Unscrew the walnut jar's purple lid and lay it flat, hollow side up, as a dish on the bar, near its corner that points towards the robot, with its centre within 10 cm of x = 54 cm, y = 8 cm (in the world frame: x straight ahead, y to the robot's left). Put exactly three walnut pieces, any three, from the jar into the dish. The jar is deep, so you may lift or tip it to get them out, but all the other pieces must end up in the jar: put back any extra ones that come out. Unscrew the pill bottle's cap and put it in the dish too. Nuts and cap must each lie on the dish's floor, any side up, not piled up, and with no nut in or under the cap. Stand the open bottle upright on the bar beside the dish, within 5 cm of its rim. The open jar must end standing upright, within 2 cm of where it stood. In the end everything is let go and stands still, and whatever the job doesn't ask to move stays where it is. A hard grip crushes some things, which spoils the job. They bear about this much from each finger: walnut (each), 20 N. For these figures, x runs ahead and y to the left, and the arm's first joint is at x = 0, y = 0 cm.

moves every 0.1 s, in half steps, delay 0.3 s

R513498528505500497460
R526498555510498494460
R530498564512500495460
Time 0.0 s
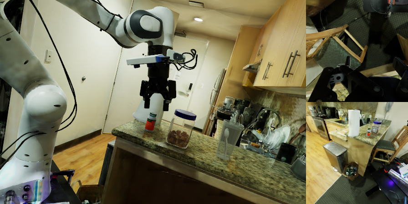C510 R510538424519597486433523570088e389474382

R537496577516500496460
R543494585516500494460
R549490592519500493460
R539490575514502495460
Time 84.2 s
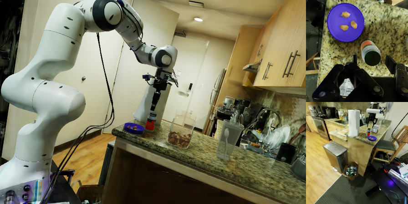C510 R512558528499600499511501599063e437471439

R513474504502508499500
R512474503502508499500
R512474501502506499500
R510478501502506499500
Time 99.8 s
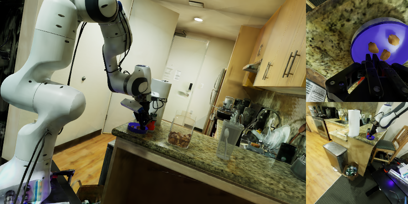C510 R506586521525594524429501570009e434465424

R475492479
R473492478
R475492477
R475492477
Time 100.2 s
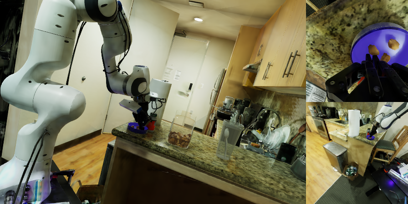C510 R504587519525594524428501570009e434465422

R481492480
R480492482
R480492482
R483492485
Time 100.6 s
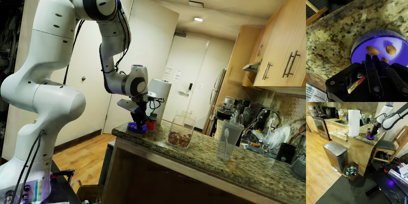C510 R502587517525594524428501570009e433465419

R485492488
R485492488
R488492490
R489492493
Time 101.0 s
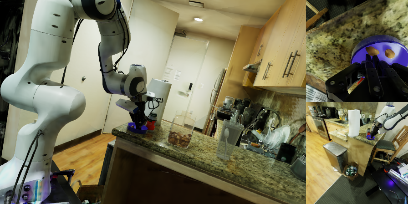C510 R500587515525594524428501570009e433464417

R491492493
R491492495
R493492496
R493492496
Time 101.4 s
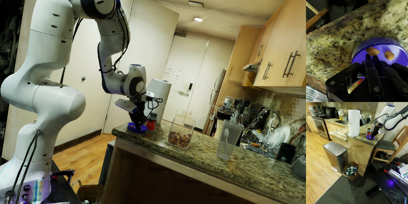C510 R500587514524594524428501570009e433464416

R495494496
R497496497
hold
hold
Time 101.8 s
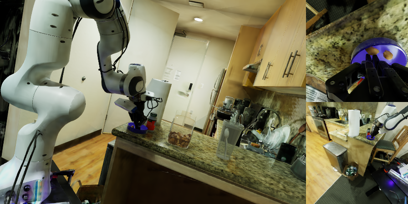C510 R499586514524594525429500571009e433464415

hold
hold
R505492504
R509480507
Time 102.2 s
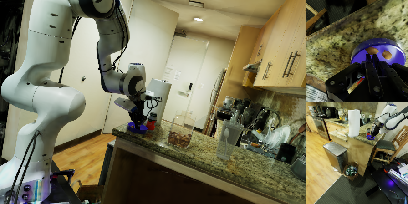C510 R499585514524594525429499571009e433464414

R509446507498500501540
R511414507495502503540
R512388510488512513540
R513378512481522524540
R518378524479530532534
R521384537476534535525
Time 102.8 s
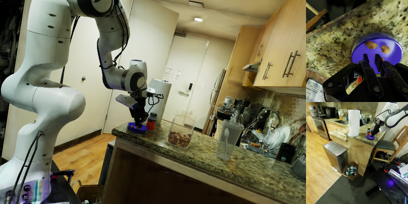C510 R500577514524595523430500572029e432464411

R531412560478530533516
R541442576480524528508
R541476578484516520500
R543500576486510515500
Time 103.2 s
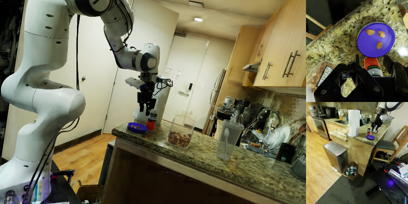C510 R503558513511599510443498582063e432464411

R539510571489504509500
R534508565492500508500
R530504558496498507500
R524502550498496508500
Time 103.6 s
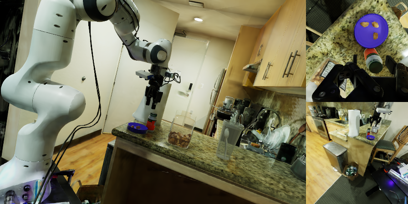C510 R509554520505600503452499588063e434466424

R519502545498496508500
R515502542498496508500
R512502541500496508500
R512502541500496508500
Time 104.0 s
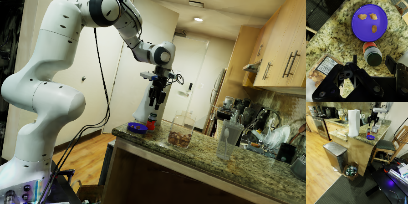C510 R513554524504600501454501589063e436468433

R510504540500494506500
R505504535500494506500
R499504533500494506500
R496504530500494506500
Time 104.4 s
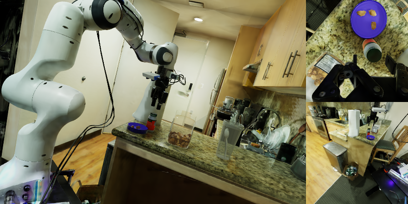C510 R516554526502600500455501589063e437470437

R494502528501492504500
R494502528501492504500
R493504525503492505500
R496504522501494504500
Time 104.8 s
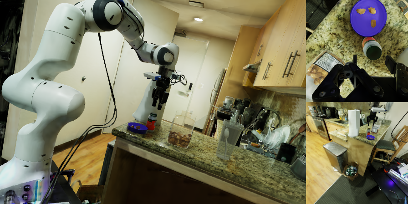C510 R516554527502600499456502590063e437471439

R498504516
R499502510
R498500506
hold
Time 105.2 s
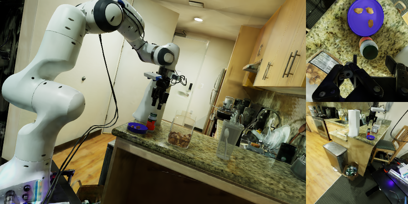C510 R516555530500600500453500588063e438472441

R497498497
R497498495
R497498495
R497498495
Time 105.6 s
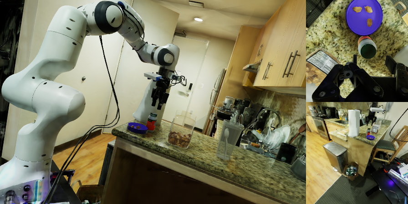C510 R516555531500600500452500588063e438472442

R497498497
R497498497
R495498496
R495498496
R495514496
R493528494
R493540494
R494536498
R498532501
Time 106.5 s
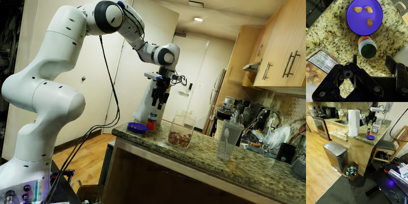C510 R516555530500600499452500588063e438472442

R501528504
R502528507
R502528507
R504526507
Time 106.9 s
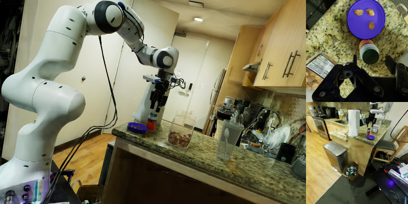C510 R515559529499600498452501588063e437472442

R504526509
R504526509
R504522509
R506518510
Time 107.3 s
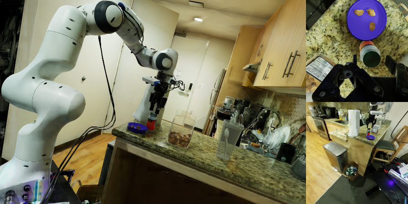C510 R514562529499600498453501588063e437472442

R506514510
R506512510
R506512510
R506512510
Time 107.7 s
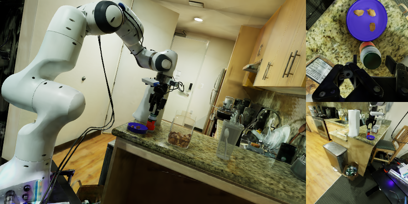C510 R514563529499600498453501588063e437472442

R504512509
R504508507
R503506503
R504502501
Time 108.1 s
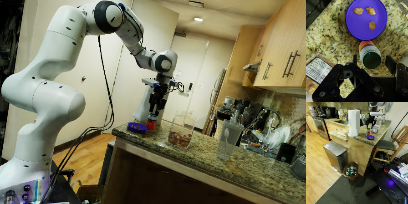C510 R515564529500600500453500588063e437472442

hold
hold
hold
R502500499500500500460
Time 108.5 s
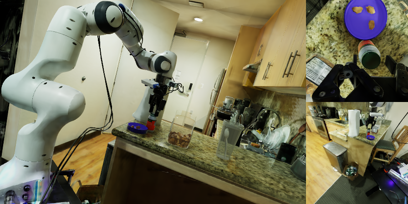C510 R515565530500600500452500588063e437472443

R502500501500500500460
R502500501500500500460
R499500502500500500460
R499498502500500500460
R500500500500500500461
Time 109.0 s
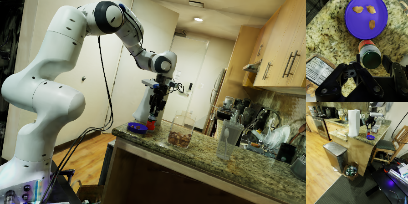C510 R515565530500600500452500588042e437472443

R500500500500500500461
R500500500500500500461
hold
hold
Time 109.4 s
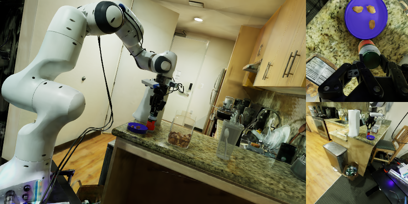C510 R515565530500600500452500588039e438472443

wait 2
R507486498
R512474495
R524474490
R529478485
R528484481
R524488482
R516490488
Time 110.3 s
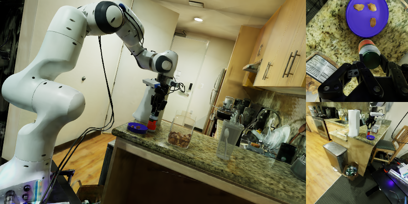C510 R518563529501600501452499588039e438472442

R510496492
R508502494
R507508496
R507506496
